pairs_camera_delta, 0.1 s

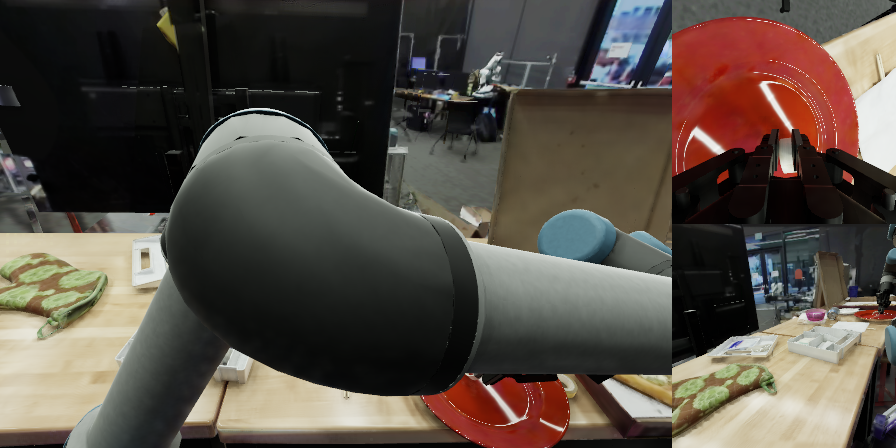R 255 247 547, -55 71 44, -77 -64 8, 12. Camera 518, 3 -88 -47

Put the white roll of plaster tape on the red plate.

position x=+0 y=-5 z=-3 grip=+39
